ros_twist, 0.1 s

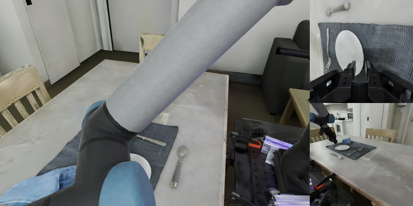R 484 225 55, 3 -69 -72, -2 72 -69, 20. Camera 298 462 507, 24 -79 -56, -96 -29 0

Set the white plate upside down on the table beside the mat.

twist: {linear: {x: -0.004, y: -0.019, z: -0.026}, angular: {x: 0.00, y: 0.00, z: 0.00}}
gripper: {position: 0.020}
